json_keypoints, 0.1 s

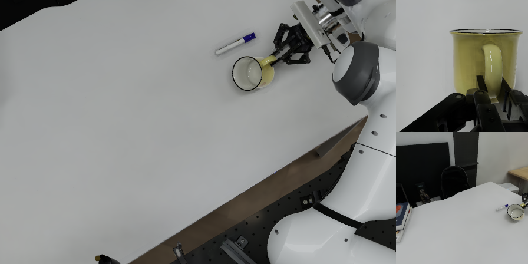R 502 -262 92, 4 78 -63, 100 -3 2, 18. Camera 107 215 1453, 23 -13 -96, -51 -86 0
{"arm": {"points": [497.8, -355.5, 167.5, 483.2, -261.5, 91.9, 521.1, -262.6, 92.7]}}

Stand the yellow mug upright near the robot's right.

{"arm": {"points": [496.7, -376.7, 138.7, 487.5, -289.3, 56.5, 507.5, -289.5, 56.4]}}
